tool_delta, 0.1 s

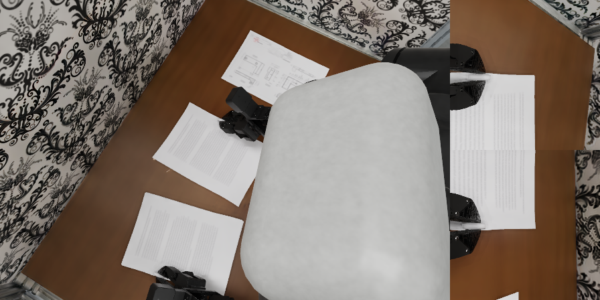R -5 871 320, -55 77 33, 51 -1 86, 9. L -176 871 -127, -64 75 17, 27 1 96, 9. Camera 886, 0 97 25, 100 0 0

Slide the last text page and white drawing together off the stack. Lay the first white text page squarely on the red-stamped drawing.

R500500500500500500491 L500501500499500499491
